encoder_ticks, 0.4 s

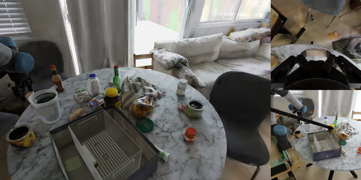R joints -153 -79 125 -136 -90 -106, 340 325 63, 0 0 -100, 72 69 -1, 73. Camera 138 -516 557, 68 47 -57, 58 -82 2
309,1149,3472,503,1023,837,73

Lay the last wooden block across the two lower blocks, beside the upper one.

304,1148,3470,504,1022,839,33
